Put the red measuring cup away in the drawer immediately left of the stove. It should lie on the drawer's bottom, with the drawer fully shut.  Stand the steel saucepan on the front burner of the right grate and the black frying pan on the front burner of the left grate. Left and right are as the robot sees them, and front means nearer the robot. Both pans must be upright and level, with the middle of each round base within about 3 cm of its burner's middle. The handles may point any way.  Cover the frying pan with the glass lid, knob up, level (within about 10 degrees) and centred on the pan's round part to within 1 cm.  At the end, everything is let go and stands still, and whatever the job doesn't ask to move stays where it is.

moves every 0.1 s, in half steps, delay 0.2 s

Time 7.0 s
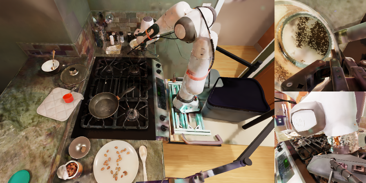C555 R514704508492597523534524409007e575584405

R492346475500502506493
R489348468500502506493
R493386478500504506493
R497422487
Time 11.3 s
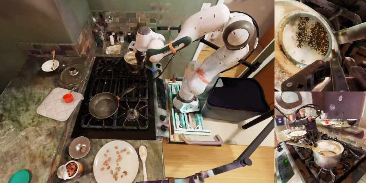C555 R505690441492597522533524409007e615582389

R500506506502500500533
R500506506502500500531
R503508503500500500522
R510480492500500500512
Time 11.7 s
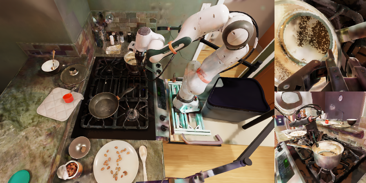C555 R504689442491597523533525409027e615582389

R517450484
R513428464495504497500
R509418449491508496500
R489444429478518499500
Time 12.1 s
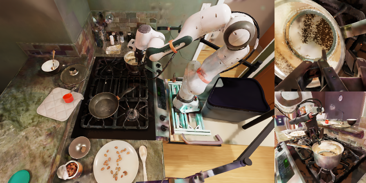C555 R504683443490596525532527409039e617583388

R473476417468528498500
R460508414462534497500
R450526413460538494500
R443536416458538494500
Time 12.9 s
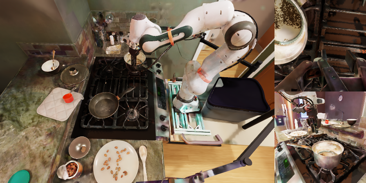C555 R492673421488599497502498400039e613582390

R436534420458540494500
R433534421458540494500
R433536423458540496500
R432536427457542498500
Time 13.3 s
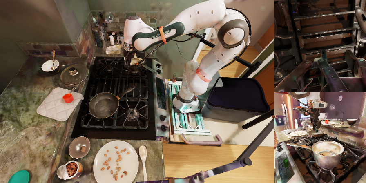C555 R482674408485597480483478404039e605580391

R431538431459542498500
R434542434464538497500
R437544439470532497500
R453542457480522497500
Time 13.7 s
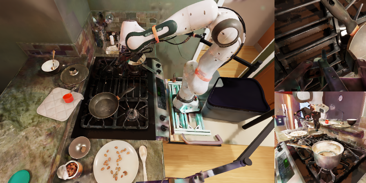C555 R473675397479591464466459415039e598580392

R459544465488514497500
R464544470493510496500
R467544469495508497500
R468544471495506495500
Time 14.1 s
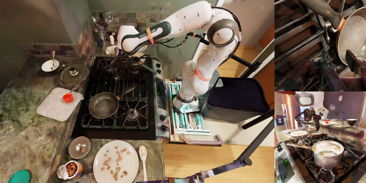C555 R467678390477588460461453421039e593580392

R471544474497506495500
R474542479497506495500
R478540482497506497500
R479540484497506497500
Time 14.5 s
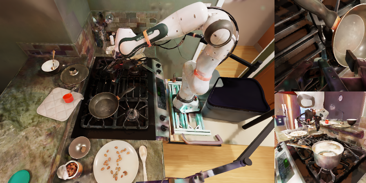C555 R464679387477588459460453421039e589580391

R481538485497506497500
R484538488497506497500
R486536490497506497500
R488536491497506497500
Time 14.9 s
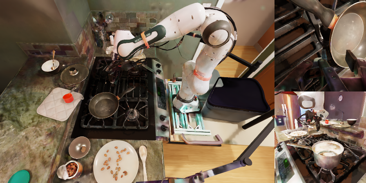C555 R462680385477588459461453421039e587580391

R491534494497506495500
R493534496497506495500
R495534497497506495500
R495534497497506497500
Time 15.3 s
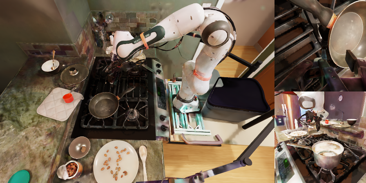C555 R461681384477588459460453421039e586580391

R497534497497506497500
R496530499
R500524500
R501512502
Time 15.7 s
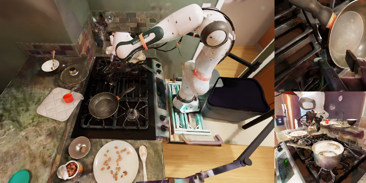C555 R460683383477588459458453423039e585580390

R503502503
R505496505
R505494503
R506494501
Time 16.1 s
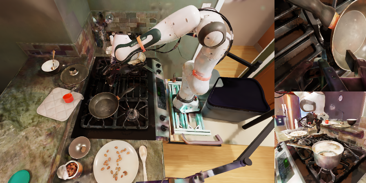C555 R460686383477588459457453423039e583581390

R506494500
R507494498
R507494498
R507496498
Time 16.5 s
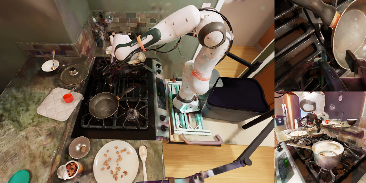C555 R460685384477588459457453423039e583581390

R504498499
hold
hold
hold
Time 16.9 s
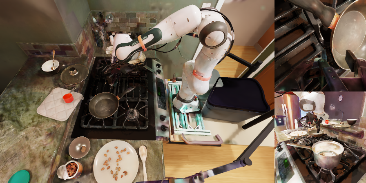C555 R460685384476588459458452423039e584580390

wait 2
R493526488
R486554474
R482572467
R478578466
R475576467
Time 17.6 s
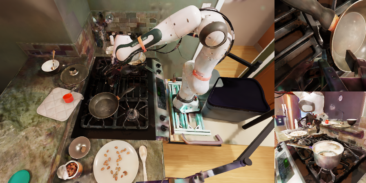C555 R461688381476587458458451424039e582581390

R476560473
R478548480
R481534485
R482524489
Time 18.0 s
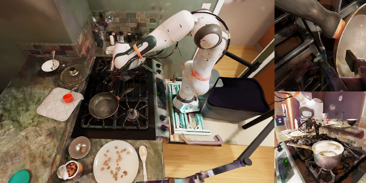C555 R459697377477588458457452423039e577582388

R484516492502498500494
R484512492502498500494
R483510494502500500491
R483510494
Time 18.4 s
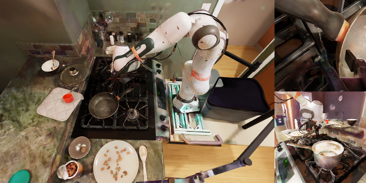C555 R459699376477588458458452423033e575582388

R483510494502500499468
R485510492502500499471
R485510494502500499475
R486508499502500499485
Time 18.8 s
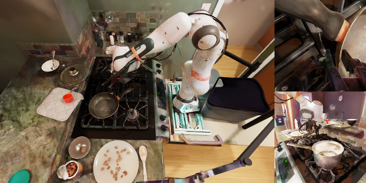C555 R459700376477588458458452423015e574582388

R491504502500502498495
R497504505
R501504504
R503504505
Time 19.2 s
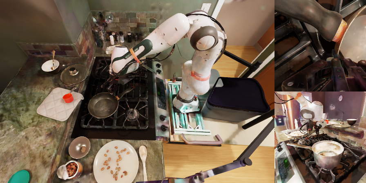C555 R457700375477588459459452422003e573583387

R503504505
R503504505
R503504503
R503504503
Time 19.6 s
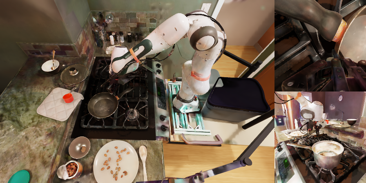C555 R456700375477588459458452423003e572583387

R514474501
R525442500
R538434497
R548426491
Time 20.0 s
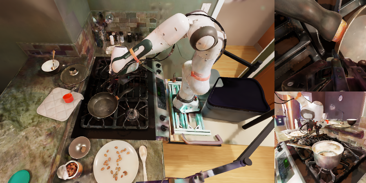C555 R457700376477589460456454423003e573582387

R543430486497496503496
R538440487497496505496
R530450487497496505496
R526456488497496503496
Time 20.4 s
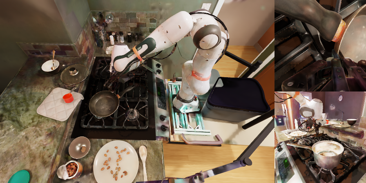C555 R459696376478589461456455423003e577582388

R521460489
R519460488
R515460489497498505496
R512464493
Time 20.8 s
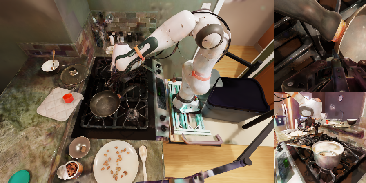C555 R461695376479589460456455422003e580581388

R507474496
R503486497
hold
R496506501
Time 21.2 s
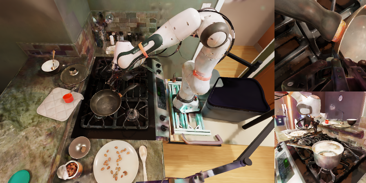C555 R463690375477588458458452423003e584580389

R493508502
R493508502
R491506502
R491506502
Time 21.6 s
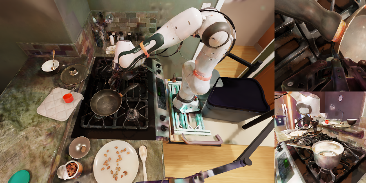C555 R464690374477588458458452423003e585580389

R491506504
R491504504
R491502504
R491500504
R491498502
R494498500
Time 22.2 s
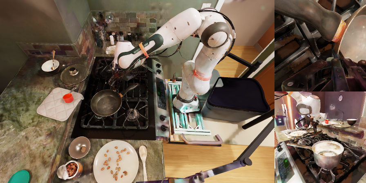C555 R463691375477588459458453423003e584580389

hold
hold
hold
hold
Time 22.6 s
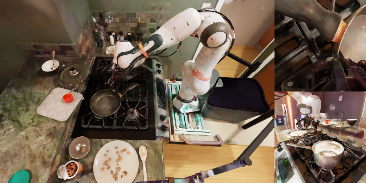C555 R462691375477588459458453423003e583580389

R528500497500484500496
R553500493500468500496
R579500491500452498496
R597498491499444498496
R607492492498442500496
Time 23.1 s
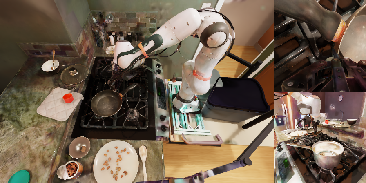C555 R465692374481589458466454418003e584580389

R611488493496442501496
R609488492496442501496
R605490491496440501496
R595504491496450501496
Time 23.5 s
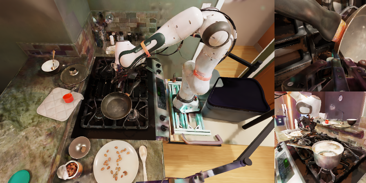C555 R477692373494589455489454412003e587580390

R587516491496460501496
R568528492496474499496
R553536495496482499496
R538530495496488499496
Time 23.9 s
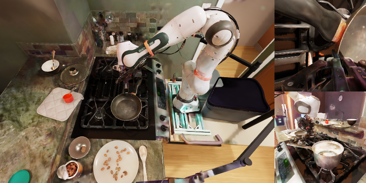C555 R486695372503589455507454411003e589580390

R526526496496492501496
R515522498496496501496
R511518497
R510514494
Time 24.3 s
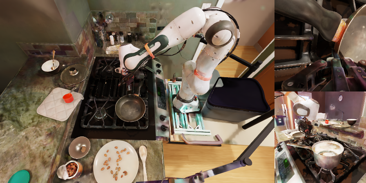C555 R490699372506589455510454412003e589580390

R510514494
R510510494497496503530
R510508494497496503530
R510506494498496501529
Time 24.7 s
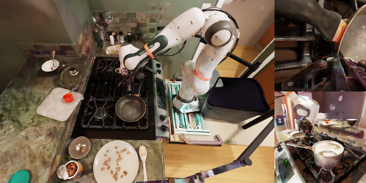C555 R490699372506589454510454412005e589580390

R512504493496496501519
R508476508496496501509
R506446524
R482418539500500502500
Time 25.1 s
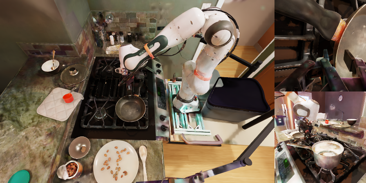C555 R489699372505589454510454412034e589580391

R463400550505502503500
R435400552511506505508
R416406547516508504508
R402418544518508502510
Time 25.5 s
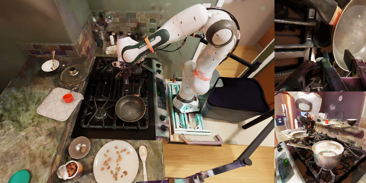C555 R481685379500590456511456411036e591580391

R393428541518508501500
R384436541520508501508
R379442540521508499505
R381446538521508499507
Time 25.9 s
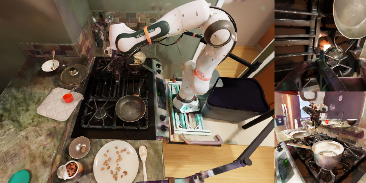C555 R465669385491593464508465407047e587580391

R385448539519508499500
R396460536517508498506
R407470534517506498500
R411480533516506496505
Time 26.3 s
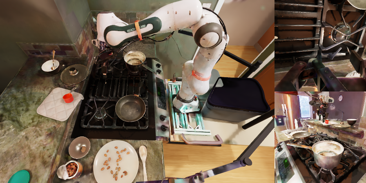C555 R447658390484595473504473404054e576582390

R413488534516506496500
R413494536516506496505
R410500537517508498500
R408506539517508498505
